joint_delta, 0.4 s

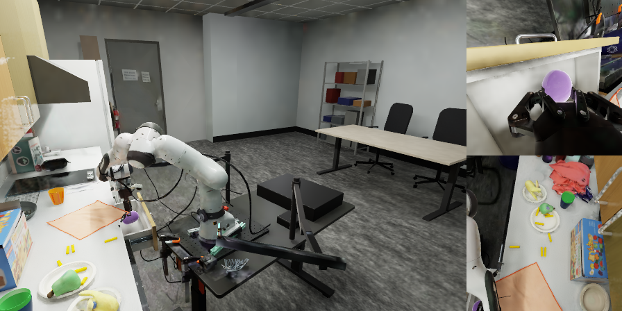R joints -15 53 -55 -109 56 100 -78, 271 -422 -75, 7 47 -88, 35 81 46, 59. Camera 701 971 716, -63 -72 -30, -75 66 0

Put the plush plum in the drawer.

R480516524491541529470460
